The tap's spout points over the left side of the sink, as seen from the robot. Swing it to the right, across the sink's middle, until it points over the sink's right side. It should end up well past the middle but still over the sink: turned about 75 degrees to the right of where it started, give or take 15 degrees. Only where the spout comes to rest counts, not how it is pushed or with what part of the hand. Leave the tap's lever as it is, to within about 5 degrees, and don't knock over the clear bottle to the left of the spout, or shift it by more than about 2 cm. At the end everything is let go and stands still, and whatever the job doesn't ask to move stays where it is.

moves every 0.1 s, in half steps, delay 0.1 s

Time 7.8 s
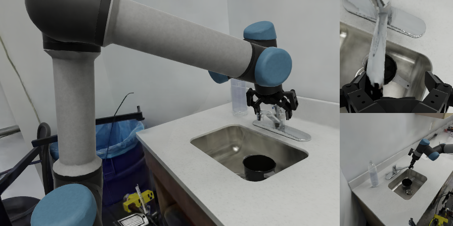C518 R579577421522594525575500434085

R543498478500470500500
R541498479500472500500
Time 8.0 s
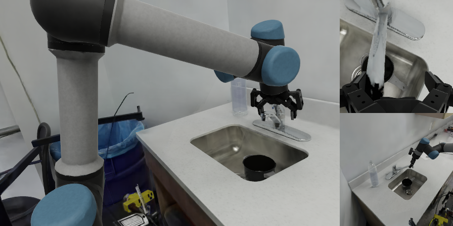C518 R582577420520594527580500439085

R523484484500478500500
R506468484500486500500
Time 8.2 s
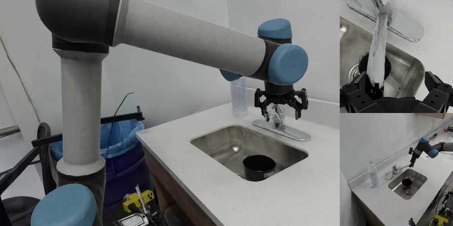C518 R584577419519594528583500444085

R491434480500492500500
R478404473
